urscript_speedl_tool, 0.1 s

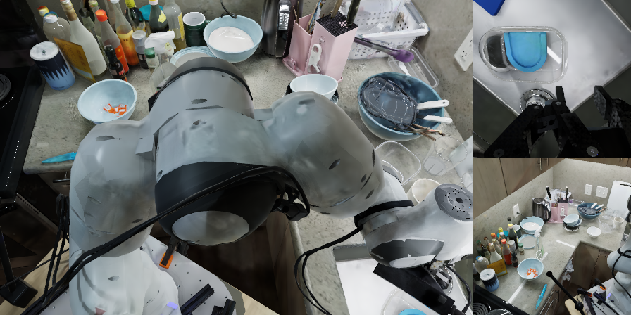R 393 805 189, 15 98 -11, -75 18 63, 40. Camera 880, 0 84 54, 100 0 0

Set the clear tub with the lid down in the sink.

speedl(in_tool([0.000, 0.000, 0.000, 0.00, -0.03, 0.00]), a=5)
rq_move(140)
